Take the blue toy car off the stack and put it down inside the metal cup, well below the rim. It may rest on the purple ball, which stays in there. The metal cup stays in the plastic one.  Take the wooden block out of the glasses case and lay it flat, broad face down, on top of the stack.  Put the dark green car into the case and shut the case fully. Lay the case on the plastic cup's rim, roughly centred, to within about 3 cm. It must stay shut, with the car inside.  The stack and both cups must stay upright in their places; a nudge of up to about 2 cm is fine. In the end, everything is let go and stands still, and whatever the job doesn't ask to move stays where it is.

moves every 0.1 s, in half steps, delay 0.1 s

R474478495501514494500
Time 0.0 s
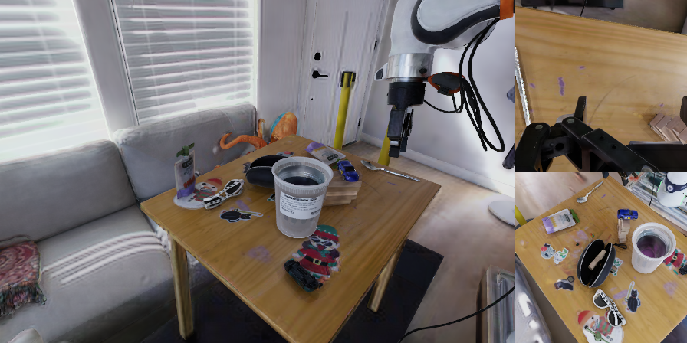C531 R589578400500595470442476422088e666493330

R449454492502528488500
R421444486501552476500
R400442482498570467500
R390454480491582462500
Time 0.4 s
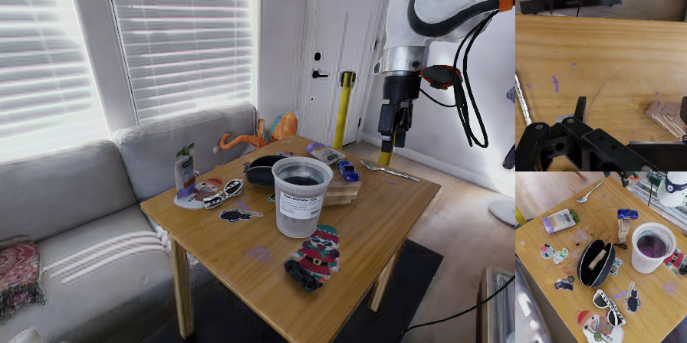C531 R584573399501596472430481432088e663493331

R383466481487586461500
R381480483483582464500
R379486484480576466500
R399500486485552475500
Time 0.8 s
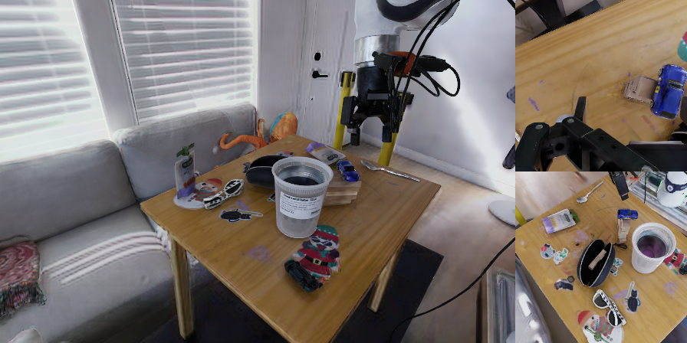C531 R568569395505594466406493466088e653494337

R419510488489532484500
R451508490492516490500
R473498493495510495500
R487488493496506497500
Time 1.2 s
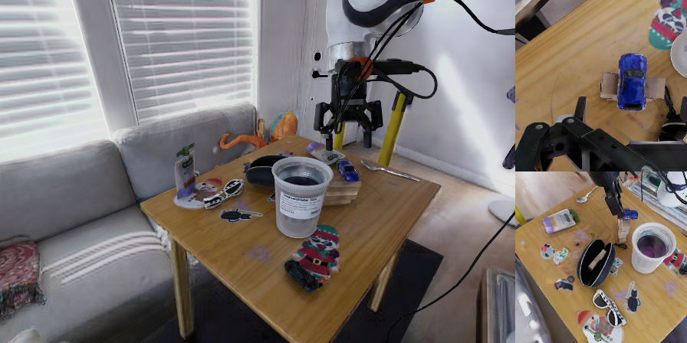C531 R557572393507592461402499482088e643496342

R493484495496506497500
R493484493496506499500
R493486493496504499500
R495490493
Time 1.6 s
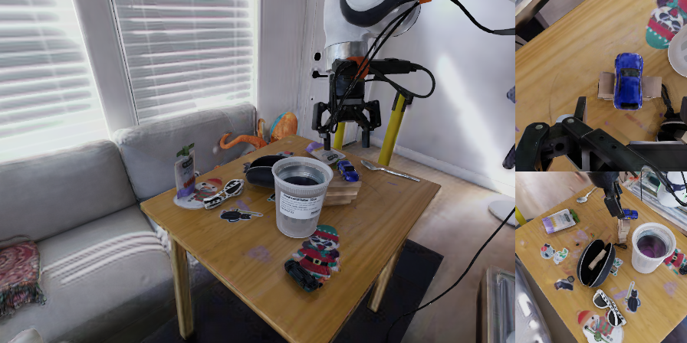C531 R556571393506592461401500483088e642496343

R496494497
hold
hold
hold
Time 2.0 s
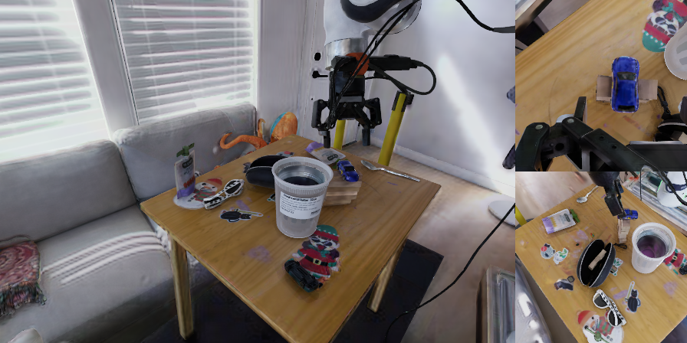C531 R556570393506591460401500484088e642496343

hold
hold
hold
hold
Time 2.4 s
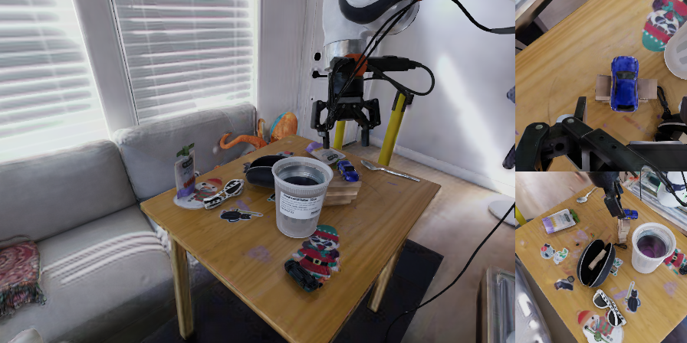C531 R556570393506591460401500485088e642496343

hold
R504520491500504500500
R506540481500506500500
R507552475
R505560473
R505550476
R506538481
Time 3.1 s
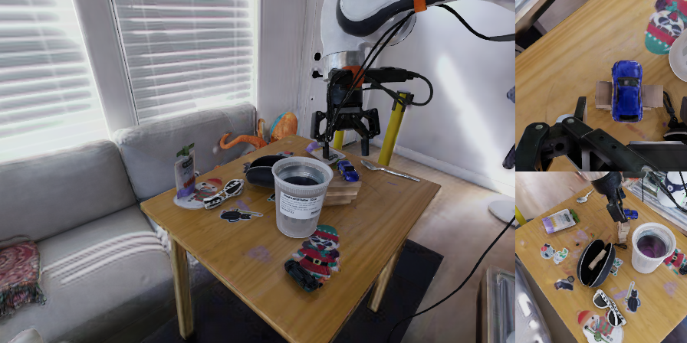C531 R556577390507590458401502486088e641496343

R507522487504504503500
R506512489505504505500
R505506493505502505460
R504504493505502505460
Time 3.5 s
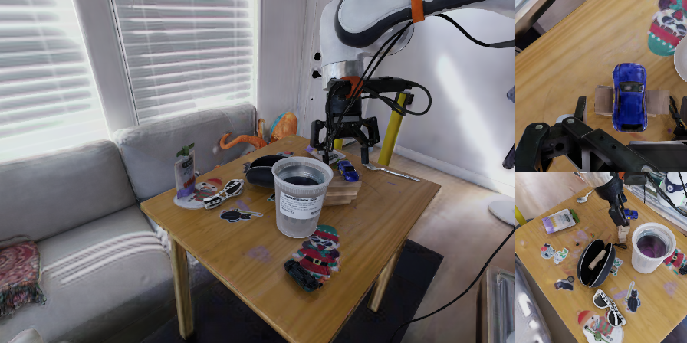C531 R556580389508590458401502486086e642496343

R504504493505502505460
R504504493505502505460
R505504493504502503460
R505502493502502502460
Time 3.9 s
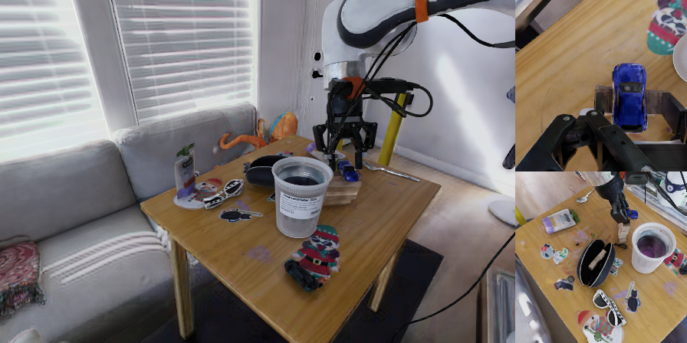C531 R556580389506591459401501487054e643496342

R503502496502500500460
R500502500500500500461
R500502502500500500468
R499502504500500500468
